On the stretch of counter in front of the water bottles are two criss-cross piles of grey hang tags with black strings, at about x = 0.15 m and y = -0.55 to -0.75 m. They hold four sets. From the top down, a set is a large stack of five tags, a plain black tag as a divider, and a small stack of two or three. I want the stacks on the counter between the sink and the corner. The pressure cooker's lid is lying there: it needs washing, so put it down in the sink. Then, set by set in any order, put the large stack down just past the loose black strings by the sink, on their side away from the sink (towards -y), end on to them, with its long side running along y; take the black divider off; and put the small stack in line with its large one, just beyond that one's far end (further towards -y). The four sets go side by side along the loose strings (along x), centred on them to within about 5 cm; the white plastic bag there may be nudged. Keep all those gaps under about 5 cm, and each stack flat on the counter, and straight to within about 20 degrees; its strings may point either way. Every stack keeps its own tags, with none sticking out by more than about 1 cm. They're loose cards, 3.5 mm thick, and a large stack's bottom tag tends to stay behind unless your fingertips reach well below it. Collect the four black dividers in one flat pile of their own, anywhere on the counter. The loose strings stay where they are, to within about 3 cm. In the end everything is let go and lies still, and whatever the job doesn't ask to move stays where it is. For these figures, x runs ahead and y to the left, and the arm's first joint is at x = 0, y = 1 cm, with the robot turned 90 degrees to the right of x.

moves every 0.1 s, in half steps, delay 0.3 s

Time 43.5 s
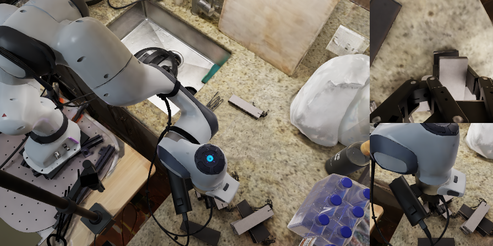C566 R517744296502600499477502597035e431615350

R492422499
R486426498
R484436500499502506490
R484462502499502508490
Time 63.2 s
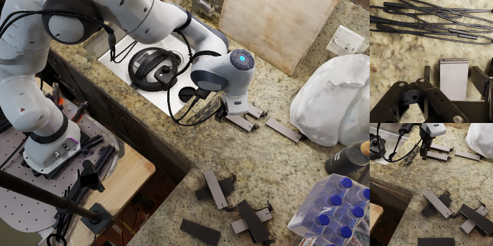C566 R540751369500600500559500581055e438625378

R502426408498506500500
R506450370498512502525
R510468342498516502525
R515476329498520502523
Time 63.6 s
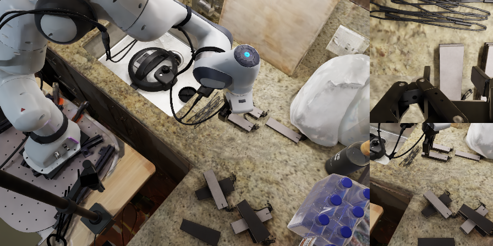C566 R542742365501600501560499580055e436622376

R521482327498520502515
R527486332498522500507
R532490337498522500500
R536492339498522500500
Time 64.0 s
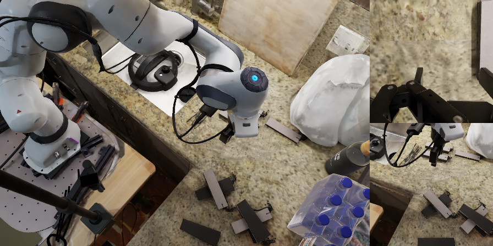C566 R543737345501600501566499575073e437621370

R538492337498522502500
R540492335498522502500
R543492334498522500500
R542492340496520500500
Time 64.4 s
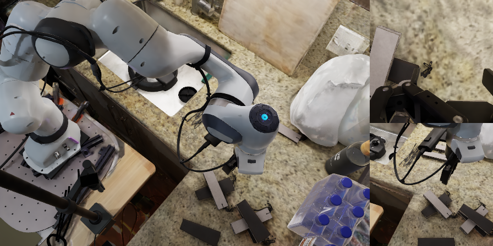C566 R546735319501600501574499567080e443625361

R541492346496518500500
R539494369496516502500
R536496389498514502500
R533498419498510502500
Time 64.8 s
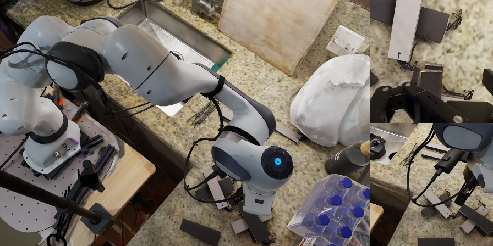C566 R549733290501600501582499557080e450634350

R529498441498510500500
R526498469496508500500
R520498486496506500500
R516496498
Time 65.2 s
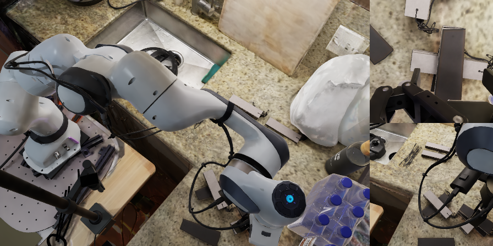C566 R552732273500600501586500552080e455643340

R512494501
R508494499498506500500
R506494499500506500500
R504496498
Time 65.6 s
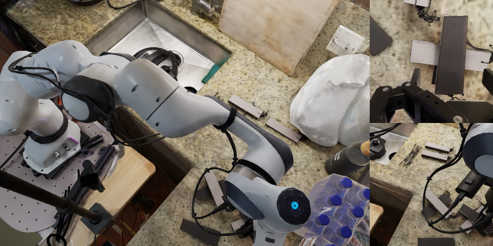C566 R554733271500600500586500552080e456646337

R502498496
R500500496
hold
hold
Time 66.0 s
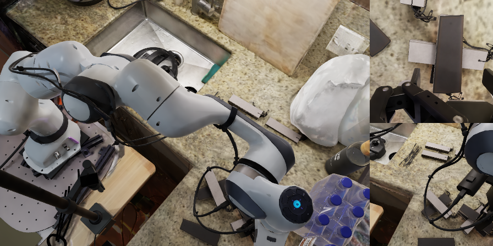C566 R555732271500600500587500550080e456647337

hold
hold
hold
hold
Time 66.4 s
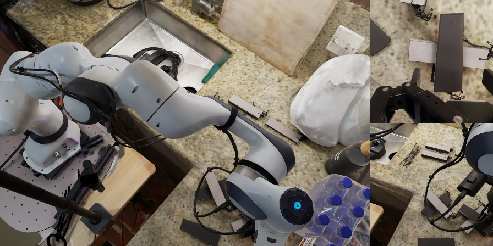C566 R555732271500600500587500549080e456647337

hold
R500510500498500500500
R500522500496500502500
R502540502
R502554500494500503500
R504552498494500501500
R507544495492500499500
R509526495492500497500
R509510495494500497500
